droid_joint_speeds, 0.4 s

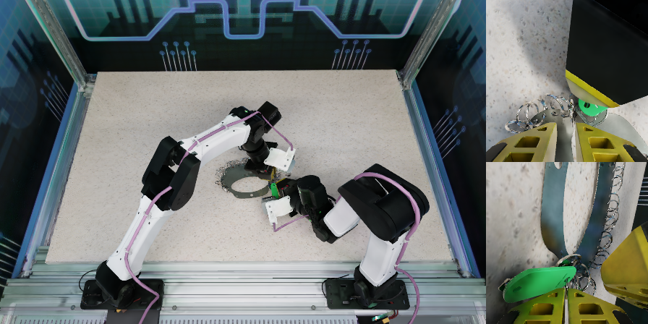R joints 33 104 18 55 1 -88, 306 -105 18, 71 47 -52, 46 25 85, 3. L joints -41 140 118 -59 24 70, 334 -79 40, -16 -39 -91, -91 41 -1, 15. Camera -159 -2 953, 50 1 -86, 0 -100 -1

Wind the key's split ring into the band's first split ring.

[0.00, 0.00, 0.00, 0.00, 0.00, 0.00, 1.00, 0.00, -0.01, -0.01, 0.01, 0.01, 0.00, 0.84]
